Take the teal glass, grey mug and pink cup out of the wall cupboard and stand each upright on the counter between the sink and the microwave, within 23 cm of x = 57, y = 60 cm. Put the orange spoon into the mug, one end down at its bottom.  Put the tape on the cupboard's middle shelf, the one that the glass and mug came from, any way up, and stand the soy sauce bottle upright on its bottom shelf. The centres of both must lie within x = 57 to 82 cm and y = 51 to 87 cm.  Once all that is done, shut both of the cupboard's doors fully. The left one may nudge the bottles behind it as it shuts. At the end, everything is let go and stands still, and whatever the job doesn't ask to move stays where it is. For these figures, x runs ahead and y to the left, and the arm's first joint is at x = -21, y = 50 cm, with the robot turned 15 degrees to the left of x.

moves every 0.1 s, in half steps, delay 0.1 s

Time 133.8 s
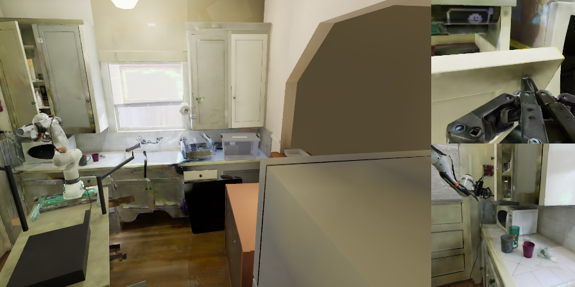C518 R022670858478534592506594467000e133616744

R504522595497488496500
R497522602498490498500
R490524600498490498500
R484524599498490498500
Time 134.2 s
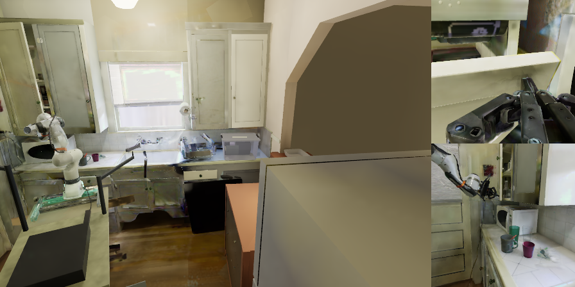C518 R026670870475534591508594467000e133618749

R481524593498490498500
R479524583498492498500
R477524572498492498500
R478524553496492501500
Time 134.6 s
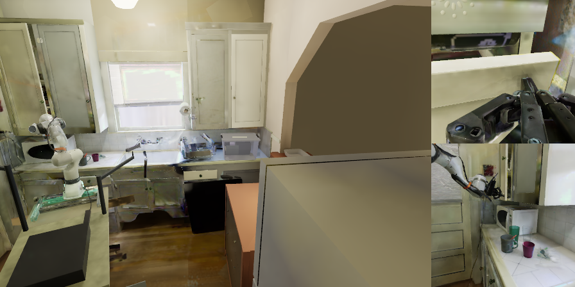C518 R026670879474534590510594467000e131622754

R478524545496494501500
R479524541496494501500
R481524540496494501500
R483526540496494501500
